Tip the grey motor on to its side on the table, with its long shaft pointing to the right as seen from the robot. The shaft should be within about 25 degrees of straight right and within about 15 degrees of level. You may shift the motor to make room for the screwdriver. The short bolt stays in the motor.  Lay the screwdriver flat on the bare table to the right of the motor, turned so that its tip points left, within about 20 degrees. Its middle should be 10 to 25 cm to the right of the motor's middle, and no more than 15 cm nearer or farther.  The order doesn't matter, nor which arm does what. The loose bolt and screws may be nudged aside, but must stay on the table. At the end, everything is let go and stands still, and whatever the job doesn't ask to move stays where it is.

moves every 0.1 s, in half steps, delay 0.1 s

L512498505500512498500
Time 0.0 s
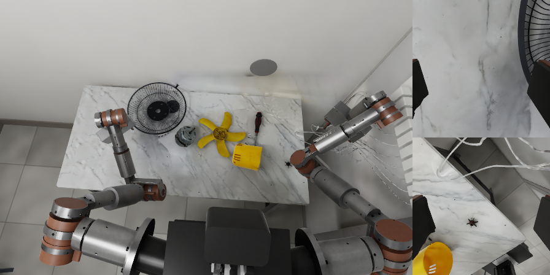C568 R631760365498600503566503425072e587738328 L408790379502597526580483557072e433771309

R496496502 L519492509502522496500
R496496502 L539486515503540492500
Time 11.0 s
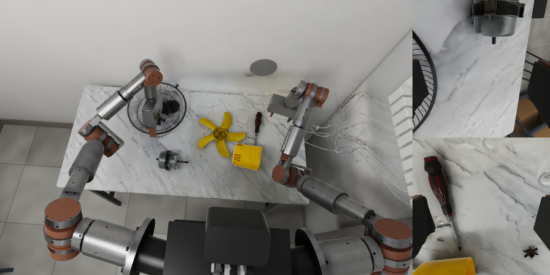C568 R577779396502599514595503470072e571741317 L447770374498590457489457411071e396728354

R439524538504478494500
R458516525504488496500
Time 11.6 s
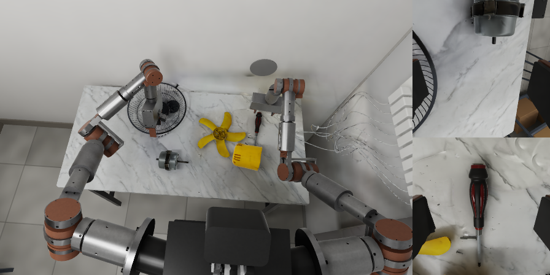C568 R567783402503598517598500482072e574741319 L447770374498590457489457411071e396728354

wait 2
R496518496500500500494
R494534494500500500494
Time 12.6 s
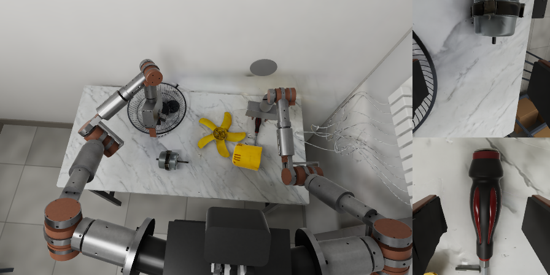C568 R565803403504598518598499482054e581748317 L447770374498590457489457411071e396728354

R500530502e530512506
R504516502
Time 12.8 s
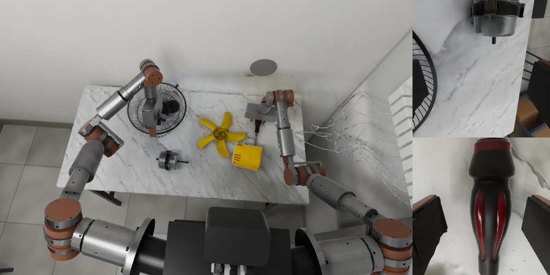C568 R565807403504598517598499481054e583749317 L447770374498590457489457411071e396728354

R502508502500500500460
R500504500500500500460
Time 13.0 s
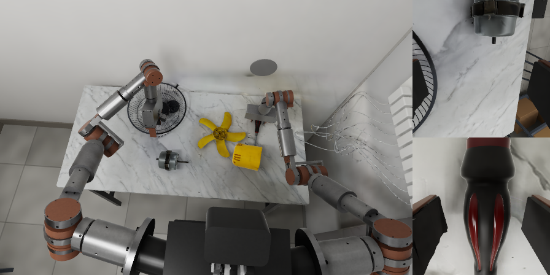C568 R565808403504598517598499482033e584750317 L447770374498590457489457411071e396728354

R500500500500500500467e514504503
R500500500500500500470e514504503
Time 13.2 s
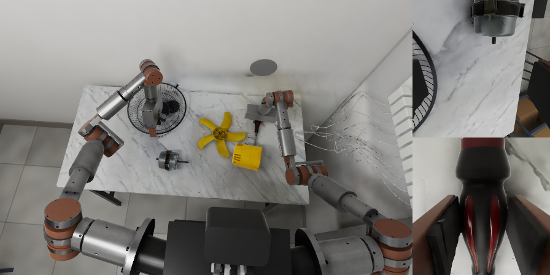C568 R564808403503598517598500481031e584750318 L447770374498590457489457411071e396728354

R502500502500500500470
R500500500500500500470
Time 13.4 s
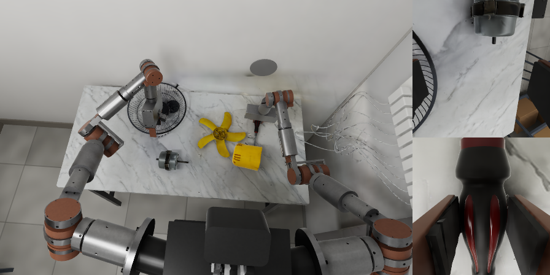C568 R565808403504598517598500481031e585750318 L447770374498590457489457411071e396728354

hold
hold
